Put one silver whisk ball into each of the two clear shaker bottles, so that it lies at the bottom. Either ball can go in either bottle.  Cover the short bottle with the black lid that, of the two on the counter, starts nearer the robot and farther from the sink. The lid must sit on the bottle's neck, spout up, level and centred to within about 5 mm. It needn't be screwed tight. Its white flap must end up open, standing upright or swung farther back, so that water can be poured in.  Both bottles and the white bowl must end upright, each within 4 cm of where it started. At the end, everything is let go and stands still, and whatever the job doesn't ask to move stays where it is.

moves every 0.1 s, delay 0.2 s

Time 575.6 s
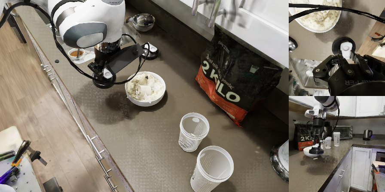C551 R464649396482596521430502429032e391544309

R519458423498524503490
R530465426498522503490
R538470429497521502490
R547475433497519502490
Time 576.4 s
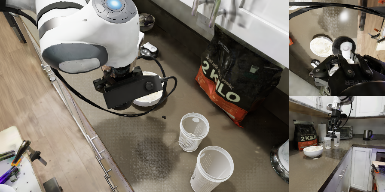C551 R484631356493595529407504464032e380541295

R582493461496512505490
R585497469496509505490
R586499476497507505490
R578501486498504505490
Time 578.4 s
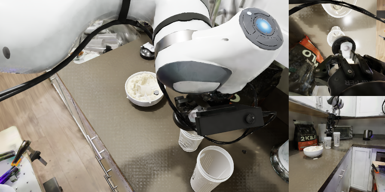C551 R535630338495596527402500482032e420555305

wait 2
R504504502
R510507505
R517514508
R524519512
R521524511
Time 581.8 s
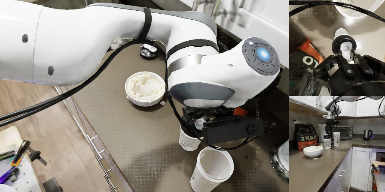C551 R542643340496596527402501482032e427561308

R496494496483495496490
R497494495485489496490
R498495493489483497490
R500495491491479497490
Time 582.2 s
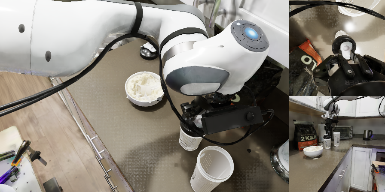C551 R542642341498599516403502477032e425560310

R501496490492476497490
R501496492492475498490
R501496493492474498490
R501496493493474498490
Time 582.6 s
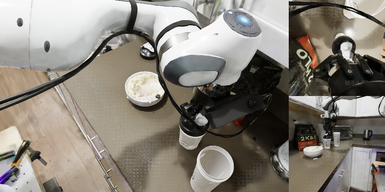C551 R541642341499599511408504460032e425560311

R502496492493473498490
R503496491493473498490
R503497491494474497490
R503497491494474497490
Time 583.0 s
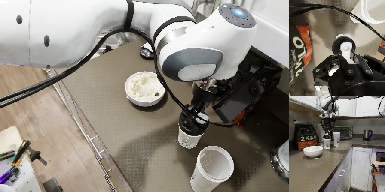C551 R541642342501600506425505434032e424559311

R503497490494474497490
R502497490495474496490
R502497490495474496490
R501497490495474496490
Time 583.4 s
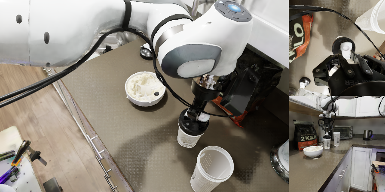C551 R541641342503600503446504416032e424559311

R500497491495475495490
R500497491496476494490
R499496492495482490490
R498495492494488486490
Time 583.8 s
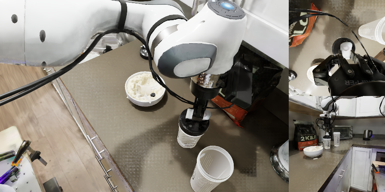C551 R542641342507600502471504404032e422557310

R496494493493494481490
R493493494493497478490
R491493494493500476490
R489493494494503476490
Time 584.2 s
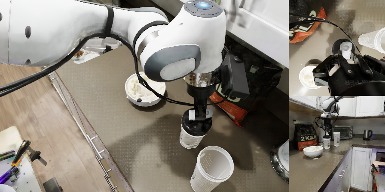C551 R543640342519598500484503401032e417554309

R488493493495504475490
R488493492496505475490
R487493492497505475490
R488493491498505475490
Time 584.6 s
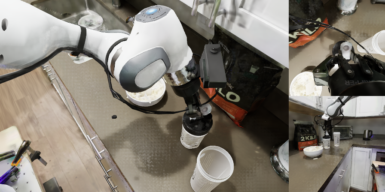C551 R543639343544590495489500401032e408549307

R489494490498505475490
R492494489498505475490
R495495489499506475490
R498495488499506473490
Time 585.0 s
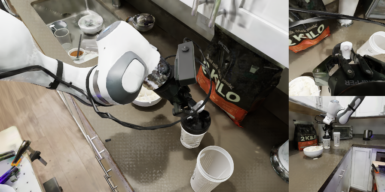C551 R539638344568572492490498401032e401545304

R501495487499506472490
R503495486499507470490
R504495487498507470490
R505496487498507470490
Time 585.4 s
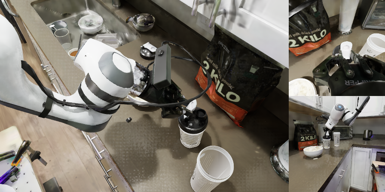C551 R536637344584554492491498400032e398544304

R505496487499506470490
R505497487499506469490
R506498488500505470490
R507498490499504470490
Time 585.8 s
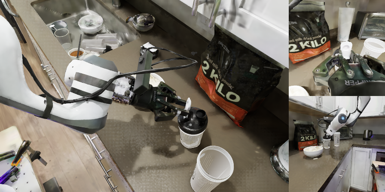C551 R534637344595530488489497401032e397544306

R509499493500503473490
R510499494500502475490
R512499495501501479490
R512499496501501483490
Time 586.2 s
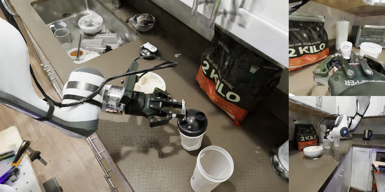C551 R531637343599505486486497401032e399546310

R513499497502501488490
R513498497502501491490
R513498497503500493490
R513498497503500494490
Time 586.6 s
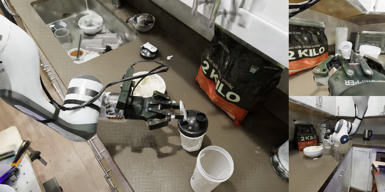C551 R531637342599493485485497401032e402548314

R513498497503500494490
R513498497503500495490
R513498497503500495490
R513498497503500495490
R513498497503500495490
R513498497503500495490
R513498497503500495490
R513498497503500495490
R513498497503500495490
R513498497503500495524
R513498497503500495523
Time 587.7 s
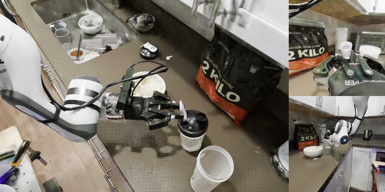C551 R531637342599492485485497401032e403548314

R513498497503500495523
R516490499504500493515
R517480502504500492505
R515478504503500493500
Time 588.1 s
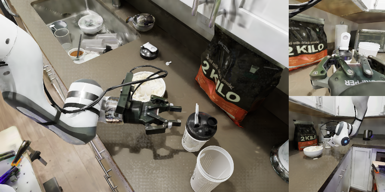C551 R530642341599494485485496401052e404549315

R510483505502500495500
R504491504501500497500
R500497502
R498501501
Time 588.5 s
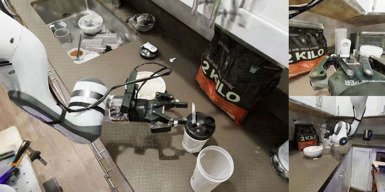C551 R534637341598489484484500401055e405549316

R498502501
R498501501
R489499502
R481498502
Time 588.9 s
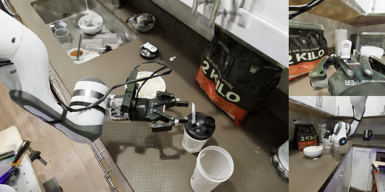C551 R535637342598488485484500401055e405550316

R470488502
R460478501
R458477499
R459478497
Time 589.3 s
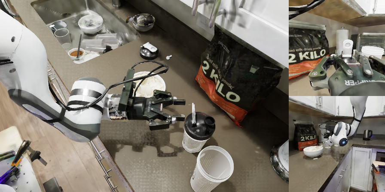C551 R532636344598487486486500401055e404549316

R468485494
R478490492498502501500
R485493491498502501500
R489495492497502501500
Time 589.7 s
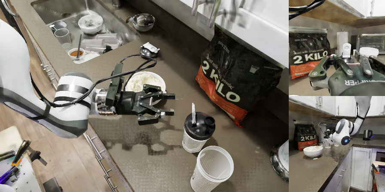C551 R524632346598487486487502401055e398546313

R490495493497502502500
R491495494498502502500
R492495495498502501500
R494496496
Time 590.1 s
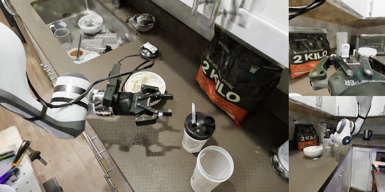C551 R523632345598487486486501401055e397546312

R497498497
R499500498
hold
R502502500
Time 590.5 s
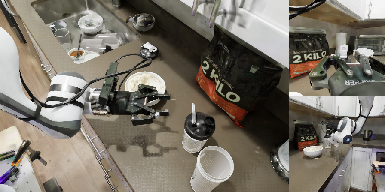C551 R521630344598487485485500401055e395545310

R502502501
R502501501
R502501501
R502501501
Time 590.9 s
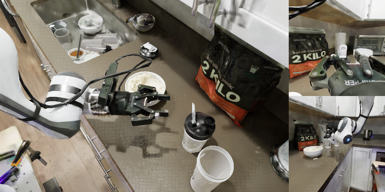C551 R520630343598487485485500401055e395544310

R502501501
R502501501
R502501501
R502501501
R502501501
R502501501
R502501501
R502501501
R502501501
R502502501
R501502501
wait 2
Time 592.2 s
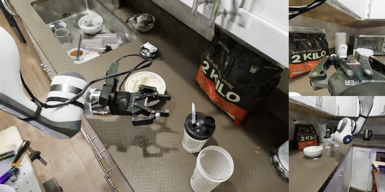C551 R521631344598487485485499401055e395545310

done
